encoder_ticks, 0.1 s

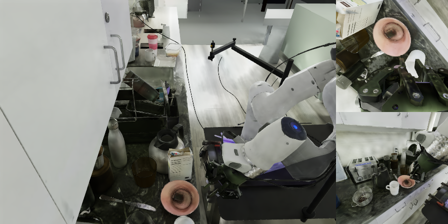R joints -8 -51 71 -148 31 135 -7, 279 357 337, 47 -9 -88, -60 70 -39, 26. Camera 424 780 993, -1 -79 -62, -100 1 0
1961,1466,2856,360,2400,3589,1963,26

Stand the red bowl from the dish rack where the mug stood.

1968,1465,2853,358,2397,3588,1968,26
